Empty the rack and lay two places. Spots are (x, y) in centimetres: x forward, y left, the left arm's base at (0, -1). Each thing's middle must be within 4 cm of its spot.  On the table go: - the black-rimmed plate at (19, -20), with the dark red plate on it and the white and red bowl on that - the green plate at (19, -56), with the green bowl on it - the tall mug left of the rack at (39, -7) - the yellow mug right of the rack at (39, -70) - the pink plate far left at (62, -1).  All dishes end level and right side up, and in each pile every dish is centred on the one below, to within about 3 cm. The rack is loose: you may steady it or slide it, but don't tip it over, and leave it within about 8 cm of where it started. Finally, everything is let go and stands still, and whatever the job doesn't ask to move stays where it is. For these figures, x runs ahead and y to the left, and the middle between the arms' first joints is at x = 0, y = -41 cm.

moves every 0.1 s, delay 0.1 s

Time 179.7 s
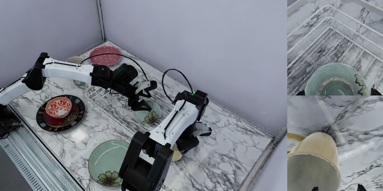C547 R534687357500600502530502405042 L508691415576565500499500400075

R500498499 L497512501
R500498499 L497511501
L497511501
L497510501
L497511501
L497510501
L497508501
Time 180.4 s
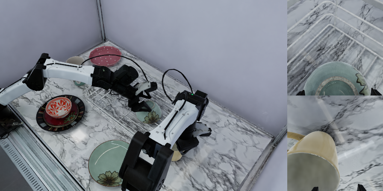C547 R534687357499600501530501405042 L508693415575566500499500400075

L498504501
hold
hold
hold
hold
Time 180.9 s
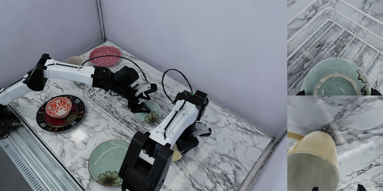C547 R534687357499600501530501405042 L507695415574568500499500400075

hold
L500499500500500499460
L500499500500500499460
L500499500500500499460
L497500501500500501460
L497500501500500501460
